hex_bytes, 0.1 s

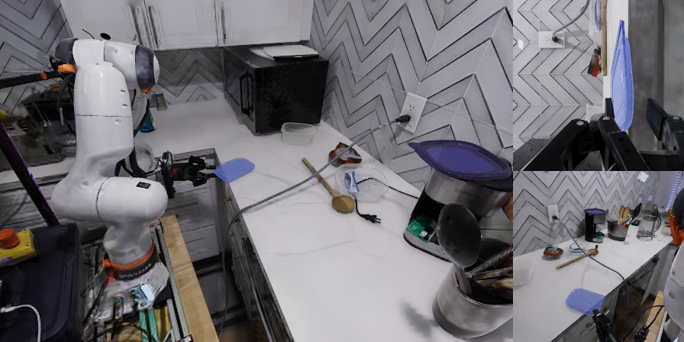R -176 578 824, 100 0 1, 0 100 1, 37. Camera 582, 0 57 82, 100 1 0

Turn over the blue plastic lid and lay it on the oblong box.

8037FD7FB800800800FFF
